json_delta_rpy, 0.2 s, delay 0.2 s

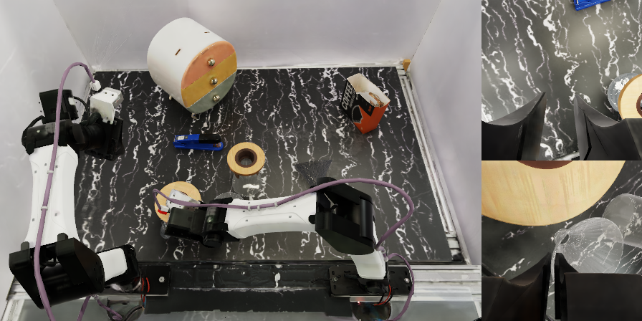R 139 80 75, 56 20 -80, 78 -46 43, 5. L 279 327 221, 62 -24 -75, -36 -93 0, 29. Camera -210 -15 952, 52 4 -85, 1 -100 -4

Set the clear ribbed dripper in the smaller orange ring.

{"right": {"position": {"x": -5.8, "y": -18.5, "z": 45.0}, "rotation": {"roll": 1.0, "pitch": -0.9, "yaw": 0.3}, "grip": 0.00}, "left": {"grip": 0.32}}
